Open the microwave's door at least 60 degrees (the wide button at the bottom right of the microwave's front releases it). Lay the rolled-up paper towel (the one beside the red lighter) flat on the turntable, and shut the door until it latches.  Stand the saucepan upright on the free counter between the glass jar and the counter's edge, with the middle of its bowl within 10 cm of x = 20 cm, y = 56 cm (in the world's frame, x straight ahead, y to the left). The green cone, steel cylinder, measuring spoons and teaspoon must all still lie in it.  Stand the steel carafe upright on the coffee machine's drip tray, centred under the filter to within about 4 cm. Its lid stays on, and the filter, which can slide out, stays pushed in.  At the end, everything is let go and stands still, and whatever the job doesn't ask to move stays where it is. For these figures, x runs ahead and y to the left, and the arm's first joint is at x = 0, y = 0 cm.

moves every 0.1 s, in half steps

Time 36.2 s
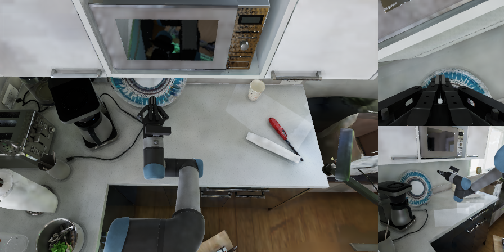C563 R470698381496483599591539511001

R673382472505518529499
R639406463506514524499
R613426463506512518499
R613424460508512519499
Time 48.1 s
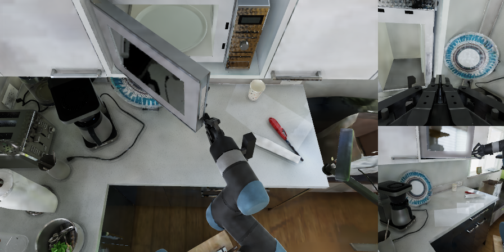C563 R511667341465524591509597478001

R480502475
R479502473500506500499
R480502475
R480502475500506500499
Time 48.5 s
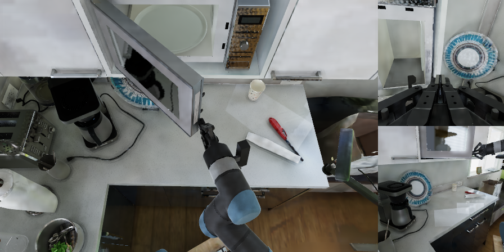C563 R508667336468524592508597478001

R479502476500506500499
R476502476500506500499
R476502476500506500499
R476502476
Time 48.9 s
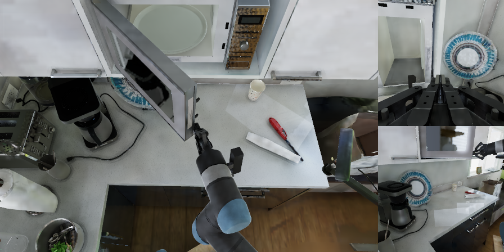C563 R504667332471524593507597477001

R476504476500506500499
R474504477
R477504480498506501499
R477502480
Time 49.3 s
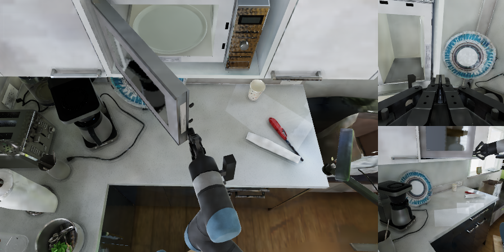C563 R500667328474524594506597477001

R474502480498506501499
R473502478
R471502479500506500499
R472504481
